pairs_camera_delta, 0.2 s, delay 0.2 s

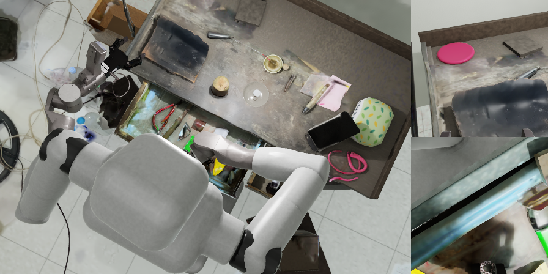R -2 70 1344, 0 15 99, -49 -86 13, 14. L -233 -287 1151, 66 -64 39, 72 69 -8, 70. Camera 1259, 0 -15 -99

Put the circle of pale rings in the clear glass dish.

R: position x=+0 y=-3 z=-29 grip=-9
